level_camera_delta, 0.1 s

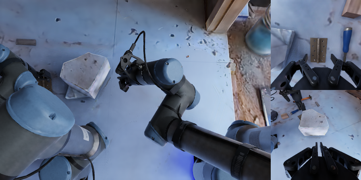R -67 794 294, -53 81 25, 43 0 90, 12. L -467 929 315, 2 100 0, -97 2 -23, 87. Camera 973, -1 96 29, 100 1 0

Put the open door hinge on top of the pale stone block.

R500500500500500500501 L498503497500504502501
